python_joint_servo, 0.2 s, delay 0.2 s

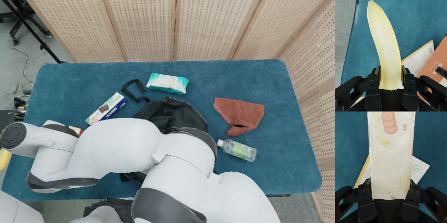R joints 42 52 35 -85 -34 134 54, 266 448 88, 2 14 -99, -22 -96 -14, 49. L joints 27 29 39 -113 -28 108 15, 260 677 121, -2 -43 -90, 37 -84 39, 34. Camera 172 -3 856, 38 3 -93, 7 -100 -1
right.servo_j([0.730, 0.901, 0.605, -1.483, -0.595, 2.342, 0.947])
right.gripper.move(0.049)
left.servo_j([0.468, 0.507, 0.685, -1.978, -0.490, 1.887, 0.265])
left.gripper.move(0.034)

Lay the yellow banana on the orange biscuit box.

right.servo_j([0.762, 0.948, 0.562, -1.457, -0.628, 2.399, 0.976])
